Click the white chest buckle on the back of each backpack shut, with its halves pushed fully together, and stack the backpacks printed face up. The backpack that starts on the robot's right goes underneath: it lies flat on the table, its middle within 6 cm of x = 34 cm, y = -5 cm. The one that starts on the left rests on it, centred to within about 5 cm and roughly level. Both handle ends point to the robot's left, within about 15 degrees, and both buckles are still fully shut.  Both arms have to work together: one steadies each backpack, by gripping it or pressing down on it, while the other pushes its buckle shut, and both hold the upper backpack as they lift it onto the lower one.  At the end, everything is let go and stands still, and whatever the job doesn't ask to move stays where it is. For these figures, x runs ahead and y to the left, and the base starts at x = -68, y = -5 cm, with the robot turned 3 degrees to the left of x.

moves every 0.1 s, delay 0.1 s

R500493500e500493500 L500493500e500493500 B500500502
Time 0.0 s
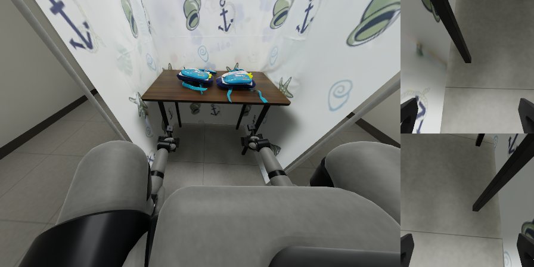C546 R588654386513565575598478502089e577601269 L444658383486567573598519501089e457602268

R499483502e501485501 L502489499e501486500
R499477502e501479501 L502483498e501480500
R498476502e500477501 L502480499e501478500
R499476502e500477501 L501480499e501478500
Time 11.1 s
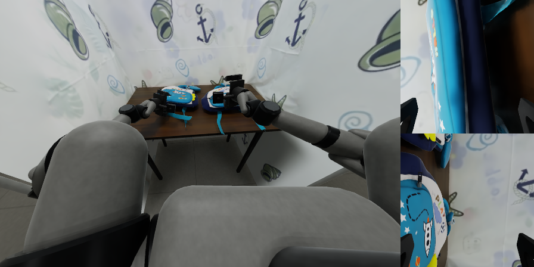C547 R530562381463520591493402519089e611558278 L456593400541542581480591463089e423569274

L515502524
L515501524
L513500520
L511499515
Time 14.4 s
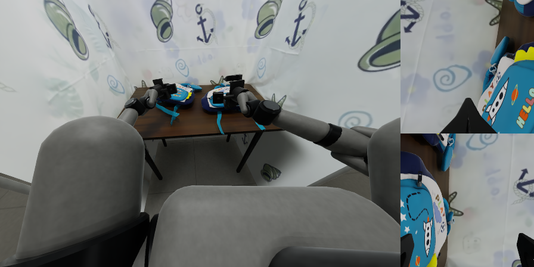C547 R530563381463520591493402519089e611555278 L464568408553507585522595479000e431574281

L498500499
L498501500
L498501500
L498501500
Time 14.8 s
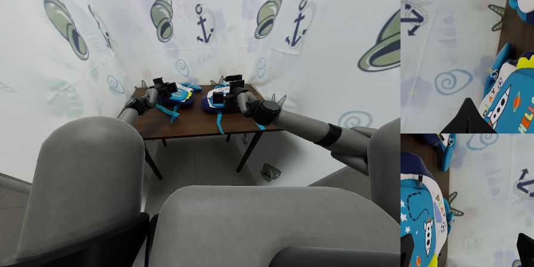C547 R530563381463520591493402519089e611555278 L465568408553506584524595478000e431574281

L498500500
hold
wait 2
R507499496500497500500 L496502496499500503514
R512500492500493500500 L493505491498500506509
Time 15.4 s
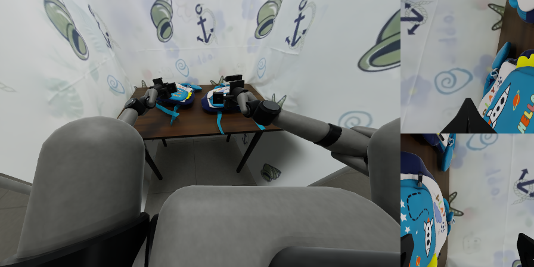C547 R531563381463520590493402519089e612554277 L465568407553506584523595478000e430574280

R523501485500489499500 L486510485496500512533
R527505479499485500500 L481514481494500515524
R530508478499485499500 L478517477493500518540
R529507480500487499500e512461476 L477518474493500519528
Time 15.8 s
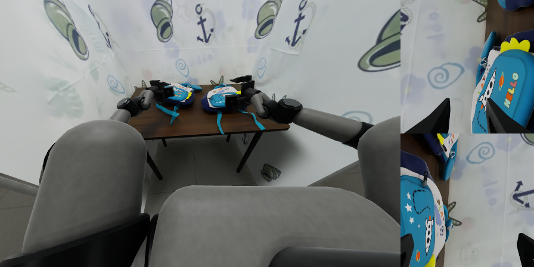C547 R538562375448519583490402516089e619546269 L460571401552518583508596474037e424571275

R522506486499491499500e506471485 L479518477494500518540
R516504491499494499500 L481518481494500517528
R504495496501496499500 L489513490495500512521
R499500497 L494508498497500509508
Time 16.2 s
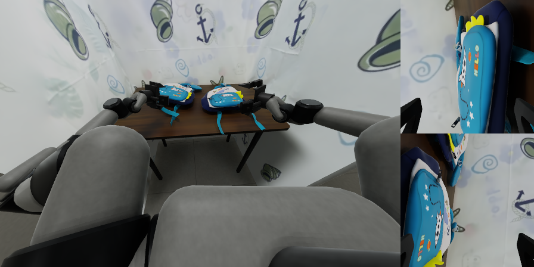C547 R546565370439520577487402515089e622537262 L453578393546536581486593467084e417566267

L500503505498500504500
L505500508
L505498506
L505498503
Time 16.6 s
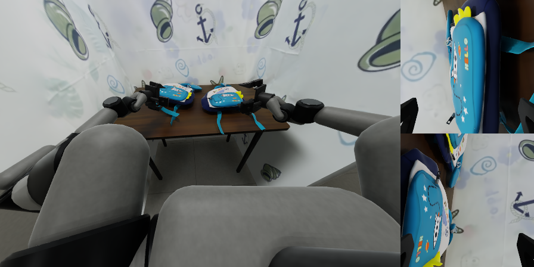C547 R546564370439520576487402515089e622537262 L451580395543540581481592465089e417564268

L504499501
L503500500
L503501500
L503501500
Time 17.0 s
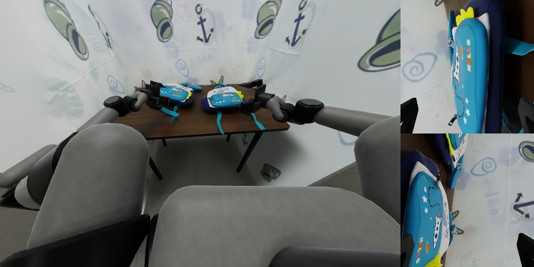C547 R546564370438520576487402515089e622537262 L452579395543540581481592465089e418565269

L503501500
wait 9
B505503499
B509505499
B513508499
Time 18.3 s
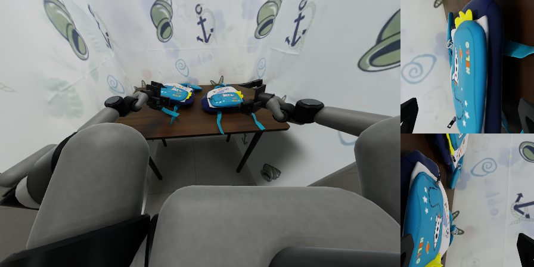C547 R546565370438520576487402515089e622537263 L453580395544541580481591464089e417565270

B515510499
B516511499
B516511499
B516511499
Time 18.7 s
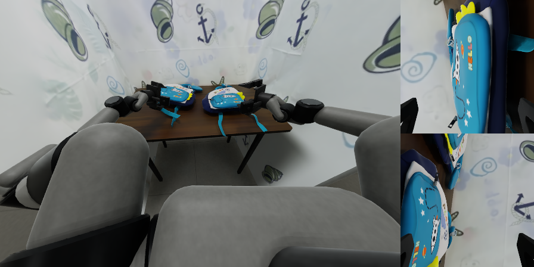C546 R545561372438520576487402515089e621533265 L451576397543541581481591464089e417561271

B516512499
B516512499
B516512499
B516511499
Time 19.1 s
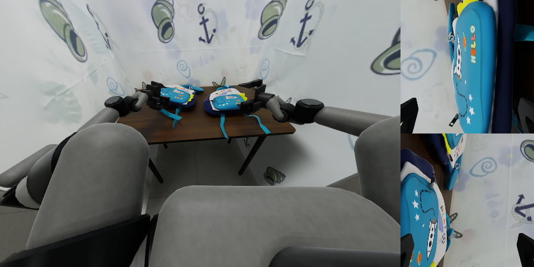C546 R543562373439520577487402515089e617534264 L450578400545541580480591465089e413562274

B516511499
B516511499
B512509499
B508506499
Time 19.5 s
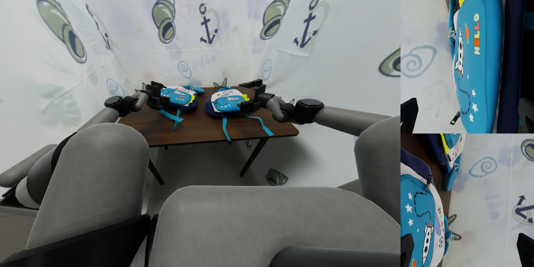C547 R543565374436520574486402515089e621537268 L449581398542541581481591464089e417565271

B504503499
hold
hold
hold
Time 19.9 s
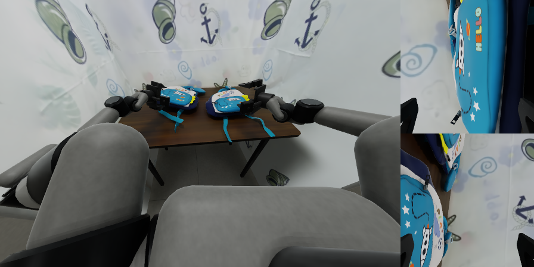C546 R545563373436520574486402515089e623535267 L451579396542541581481591464089e419564269

L500505501
L500511502
L502520504
L504525506501501500500
L507524511
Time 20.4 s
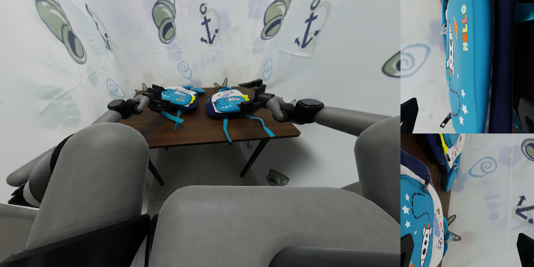C546 R545563373436520574486402515089e623535267 L451585397541542581480591463089e421566271

L509520514
L513508520
L515502524
L516501524
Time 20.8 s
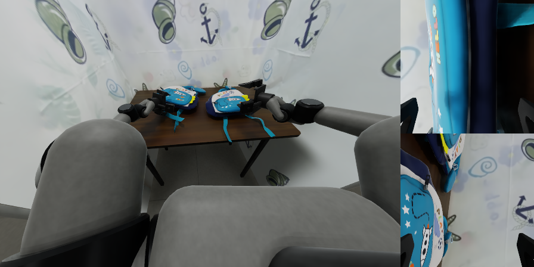C546 R545563373436520574486402515089e623535267 L453592404541541581480591464089e427569277

L516500522
L513499517
L511499513
L507498507
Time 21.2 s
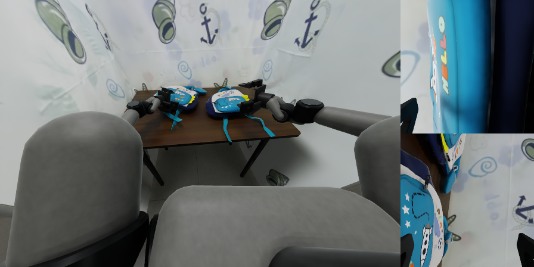C546 R545563373436520574486402515089e623535267 L457594412541542581480591463089e433569285

L504497502
L502498500
hold
hold
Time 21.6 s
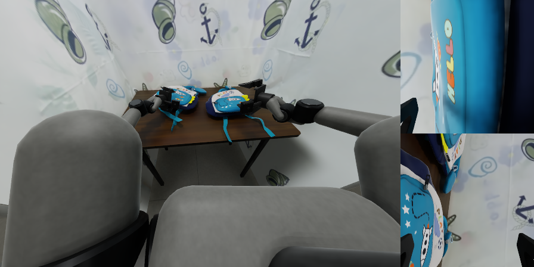C546 R545563373436520574486402515089e623535267 L458593413541541581480591464089e434569287

hold
hold
hold
hold
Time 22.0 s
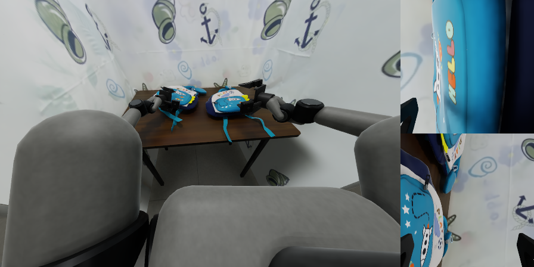C546 R545563373436520574486402515089e623535267 L459593413542541581481591464089e434569287

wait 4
L500500499500500500460
L500500500500500500460
L499497500500499500460
L499496501501499500460
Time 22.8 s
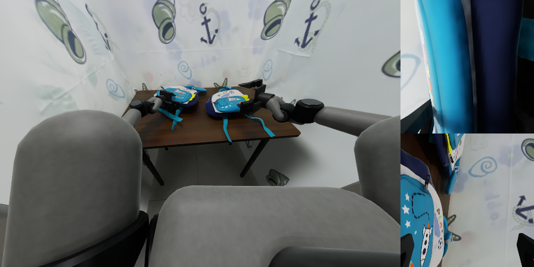C546 R545563373436520574486402515089e623535267 L459594413542541581480591464055e434569287

L498497501500499500460
L498498500500500500460
L499498500500500500460
hold
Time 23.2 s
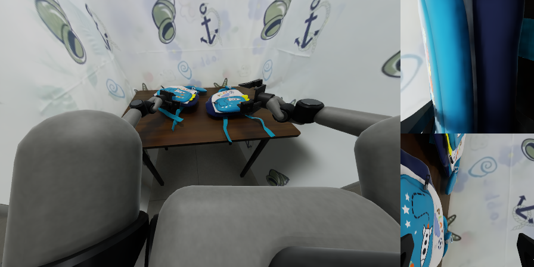C546 R545563373436520574486402515089e623535267 L459593413542540581481592465052e434569286

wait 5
L500493500502500499490
L500488500504500498490
L500476500507500496490
L499469501509500495460
L498463501511499494460
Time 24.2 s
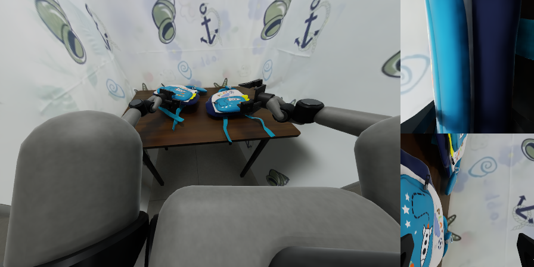C546 R545563373436520574486402515089e623535267 L460590412544536583483593469048e434569286

L498459502513499494460
L499462502511500495460
L498470501509500496460
L499479501506500497460
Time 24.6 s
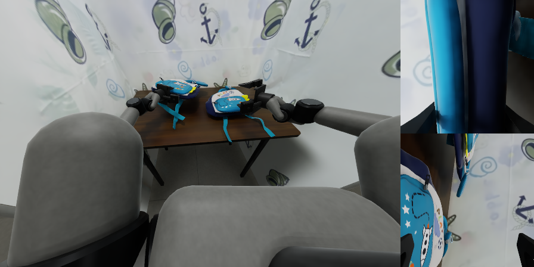C546 R545563373436520574486402515089e623535267 L460580413545523586489597480045e433570284

L499482501505500498490
L499486501503500498490
L500487501503500498490
L500488501503500499490
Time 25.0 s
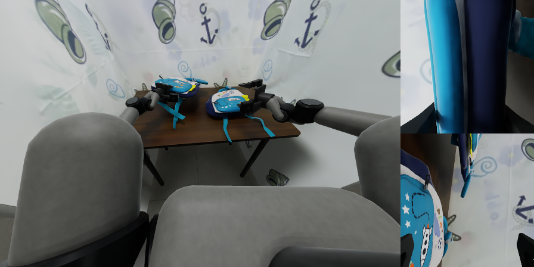C546 R545563373436520574486402515089e623535267 L459578413545521587490598482045e433570284

L500488501503500499490
L500488501503500499490
L500490501
L500493500
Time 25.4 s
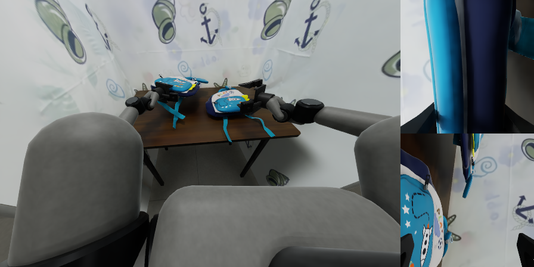C546 R545563373436520574486402515089e623535267 L459576413545519587491598483045e433570284

L500495500
L500496500
L499498500
L499498500
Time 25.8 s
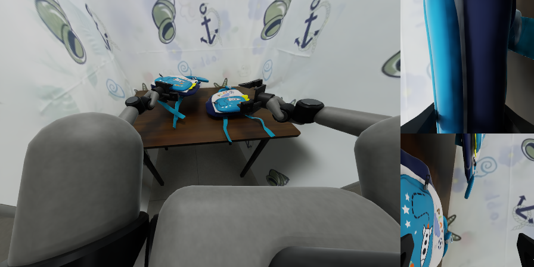C546 R545563373436520574486402515089e623535267 L460575413545518587491598484044e433570284

L499498500
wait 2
L501496498499500497490
L503494495497501493490
L505493491494501488490
L505496488491501485490
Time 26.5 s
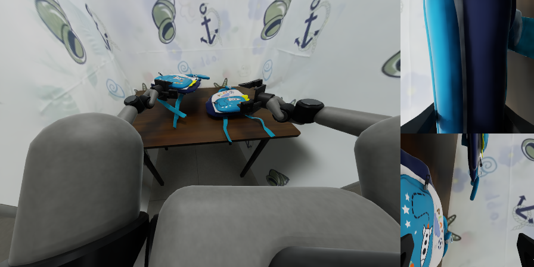C546 R545563373436520574486402515089e623535267 L461571412547516587498599483044e432570283

L506495485490502482490
L506493483490502481490
L507492483490502481490
L508493483490503481490
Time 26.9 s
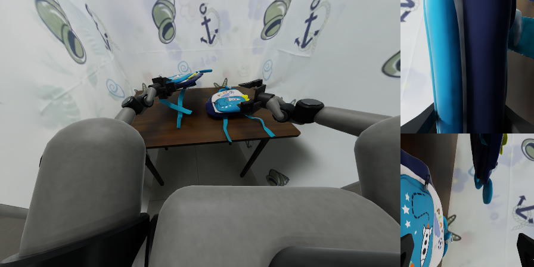C546 R545563373436520574486402515089e623535267 L463566406553512584524593472044e430573279

L508494483489503480490
L508494483489502480490
R497497500500499500500 L509493483490503481490
R494496500500498500500 L510493483490503481490
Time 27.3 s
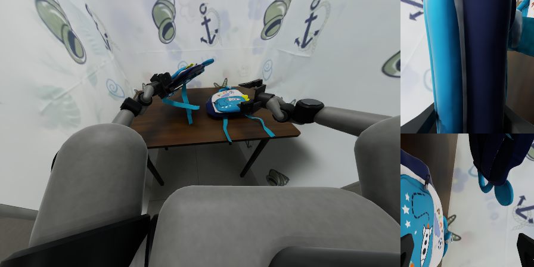C546 R545563373436520574486402515089e623536267 L466560400558506581548578460044e429577274

R485494499501495500500 L509493483490503480490
R478491499501493500500e496501510 L510492483490503480490
R470487498502491499500e494502513 L510493483490503480490
R465483498503489498500 L510491483490504480490
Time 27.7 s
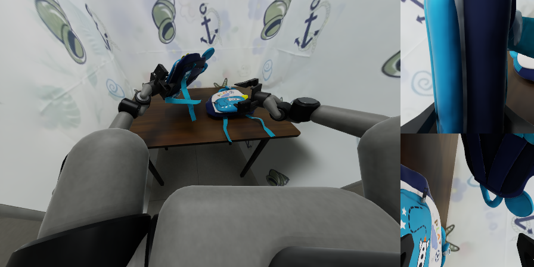C546 R539562372431520570486402514089e622537269 L469555394561499579566556450044e429581270

R461482498503488499500 L510490483491504479490
R462483498503489499500 L509489484491503479490
R462483498503489498500 L510490484490502479490
R461482498503488498500 L509489484491502480490
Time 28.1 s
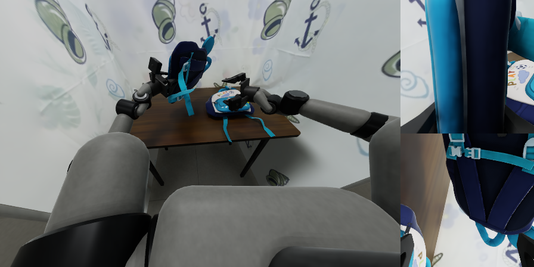C546 R524557370422520559482402509089e619541276 L472550388562491578577528442044e432586267

R464484500503490499500 L509488484491503479490
R466486501502491500500 L509488484491503479490
R471492503501494500500 L508490486492503481490
R476495506501496499500 L508491487494502484490
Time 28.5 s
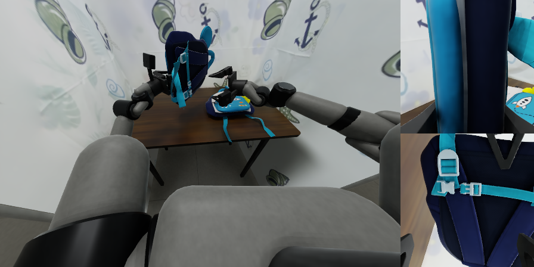C546 R511553370415520549480402504089e613546284 L475544382560483578579499439044e437591266

R483498506 L505495492496502489490
R489500505 L504497494497502493490
R494501502 L502499497498501496490
R498500501 L502500498
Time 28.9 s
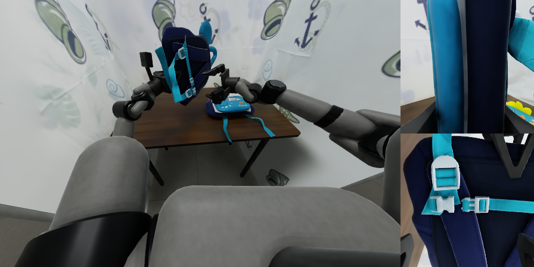C546 R505552372414520546479402503089e609548288 L476542379559480578577485438044e440594266

L502501499e496498497
L502502499e495497497
L502502500
L502503500
